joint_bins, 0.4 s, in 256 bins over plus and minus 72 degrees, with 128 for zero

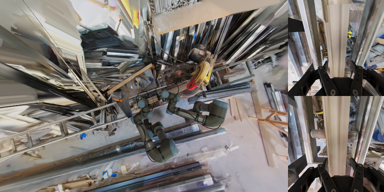R joints -36 -95 -113 -69 85 -40, 395 -39 140, 1 -14 -99, 100 6 0, 78. L joints -78 -77 -129 -66 75 -81, 378 188 156, 2 -24 -97, 100 6 0, 77. Camera 402 226 1525, 4 -1 -100, -31 -95 0

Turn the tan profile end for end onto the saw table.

128 126 125 133 128 128 228 125 123 124 138 126 125 228
